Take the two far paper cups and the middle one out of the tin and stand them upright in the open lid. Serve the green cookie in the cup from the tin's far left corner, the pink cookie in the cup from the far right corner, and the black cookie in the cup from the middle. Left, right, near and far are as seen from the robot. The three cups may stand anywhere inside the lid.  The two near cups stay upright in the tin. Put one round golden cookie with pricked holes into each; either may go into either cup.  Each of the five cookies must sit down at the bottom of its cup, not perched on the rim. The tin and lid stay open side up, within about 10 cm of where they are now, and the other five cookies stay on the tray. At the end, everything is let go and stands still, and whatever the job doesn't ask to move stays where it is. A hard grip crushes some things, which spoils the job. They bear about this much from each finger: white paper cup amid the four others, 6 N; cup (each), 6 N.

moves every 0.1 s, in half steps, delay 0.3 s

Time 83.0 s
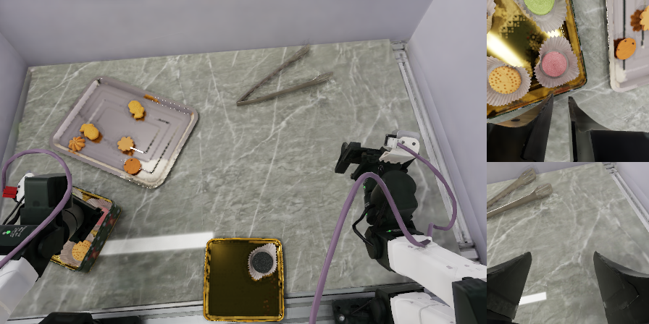C567 R564664335508519598599506490083 L406673297468586540548479585022

L419496535506426496500
L438496522504436500500
L459490511504456502500
L470486506504470504500
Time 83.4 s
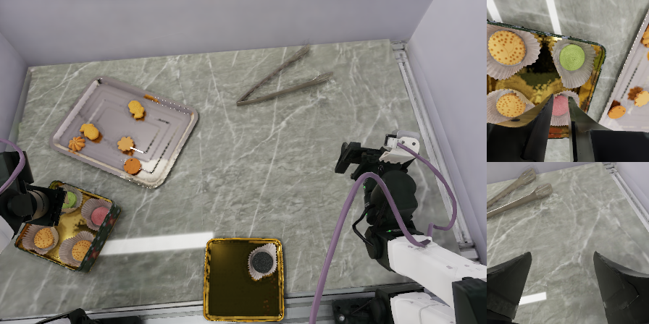C567 R564664335508519598599506490083 L389676303461589523510479597022

L478482503504480506500
L480482503504486506500
L482482503504490506500
L482482503504490506500
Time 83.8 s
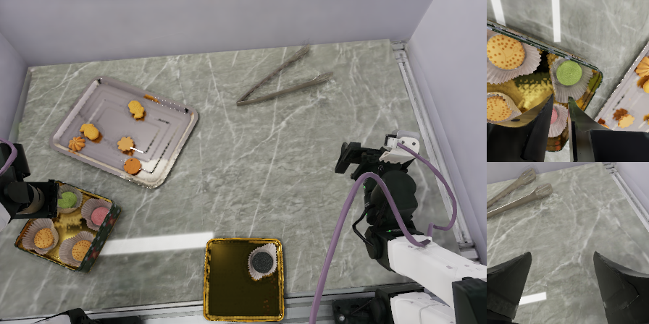C567 R564664335508519598599506490083 L386677304459590517495479598022

L484482503502492506500
L488486503502494504500
L494492502
hold
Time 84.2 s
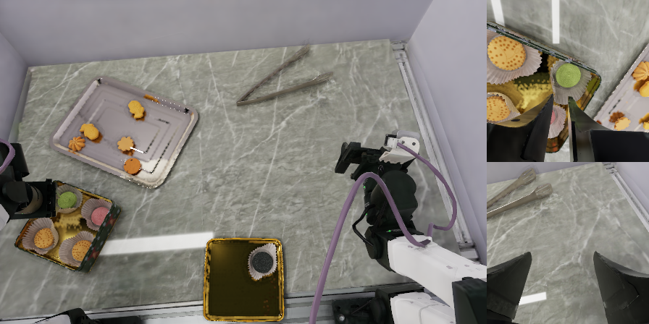C567 R564664335508519598599506490083 L384675305457589516491478597022

L502502496
hold
hold
hold
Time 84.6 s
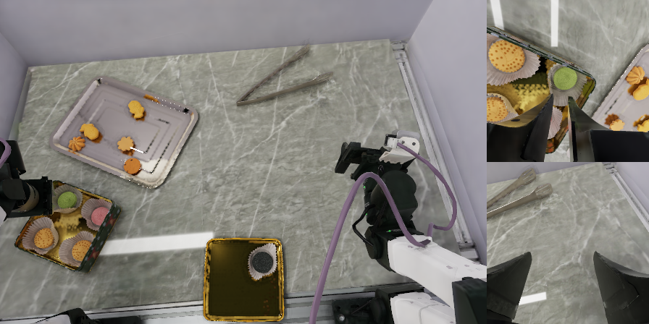C567 R564664335508519598599506490083 L383674305456588516490478597022

L502512500496502498500
L502524498492502497500
L502534498488502495500
L502544496484502495500
L502538496486502495500
L502530498488502495500
L502522500492502497500
